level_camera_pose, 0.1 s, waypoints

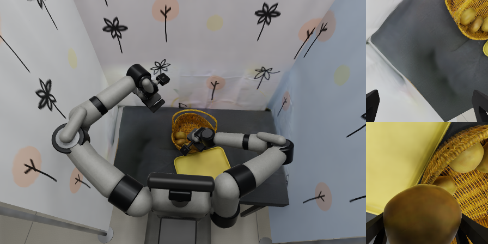R 108 1065 488, 11 99 8, -68 2 74, 62. L -124 778 562, 2 96 29, 71 19 -68, 89. Camera 1197, 2 86 51, 100 -2 0
R527766372511599508432502574062 L469695391502596529571519432089

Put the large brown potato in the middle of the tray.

R533768358515598510435502576055 L469695390
